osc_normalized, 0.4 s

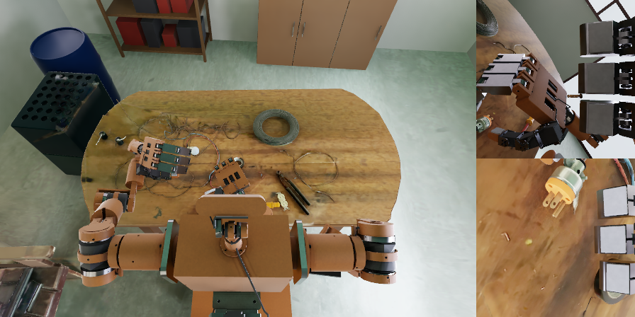R 419 74 41, -4 -4 -100, -91 41 1, 53, tips -133 -49 135, -153 -111 132, -129 -138 130, -107 -165 117. L 378 243 273, 15 -62 -77, 24 -73 64, 35, tips -134 62 126, -131 103 124, -106 129 121, -81 153 114. Camera -196 -31 1283, 53 3 -85, 1 -100 -3

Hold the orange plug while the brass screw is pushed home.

[-0.005, -0.002, -0.027, -0.001, -0.002, 0.002, 0.08, 0.000, 0.000, 0.000, 0.000, 0.000, 0.000, 0.000, 0.000, 0.000, 0.000, 0.000, 0.000, 0.000, 0.000, 0.000, 0.000, 0.000, 0.000, 0.44, 0.000, 0.000, 0.000, 0.000, 0.000, 0.000, 0.000, 0.000, 0.000, 0.000, 0.000, 0.000]
